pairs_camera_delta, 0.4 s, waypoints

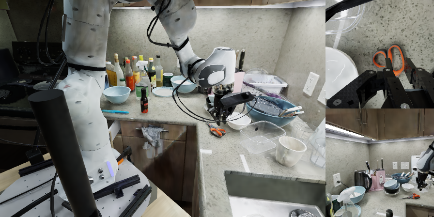R 278 64 836, 15 83 53, -95 27 -16, 26. Camera 544, 0 -88 -47

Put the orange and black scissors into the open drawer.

position x=+7 y=+36 z=+53 rotation rx=+0.8 ry=-10.7 rz=-5.6 grip=-1
